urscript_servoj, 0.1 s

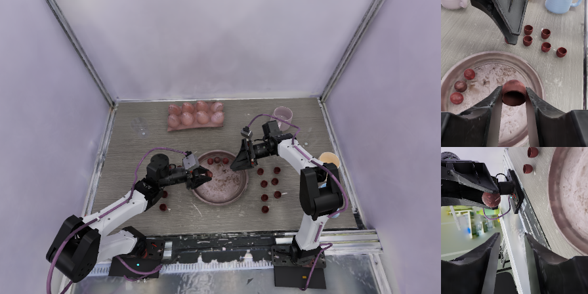R joints 16 109 77 -39 -72 10, 294 -50 175, -17 94 -28, 21 -25 -95, 32. L joints -29 68 30 23 41 7, 250 50 185, 34 -92 -20, -93 -35 5, 29. Camera -105 -13 1002, 50 2 -86, 5 -100 0
servoj([0.2742, 1.9051, 1.3376, -0.6794, -1.2587, 0.1735]) # right
rq_move(162) # right
servoj([-0.5028, 1.1833, 0.5157, 0.4078, 0.7121, 0.1219]) # left
rq_move(172) # left

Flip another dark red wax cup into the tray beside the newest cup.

servoj([0.2819, 1.7493, 1.0237, 0.0117, -1.3715, 0.8256]) # right
rq_move(163) # right
servoj([-0.5390, 1.2965, 0.4320, 0.9311, 0.7136, -0.0531]) # left
rq_move(188) # left
